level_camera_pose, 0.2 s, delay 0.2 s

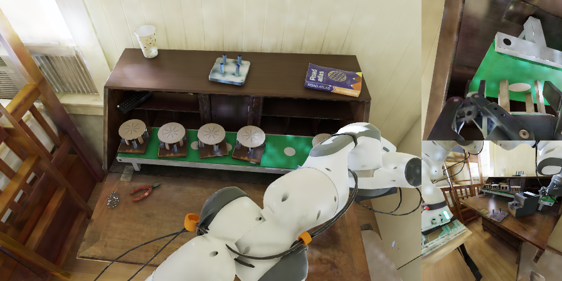R 417 831 571, -12 76 63, -98 3 -21, 80. Camera 947, -3 77 63, 100 4 0
R604708393488576563402503479080

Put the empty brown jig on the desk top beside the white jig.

R594692380497576565400500495040
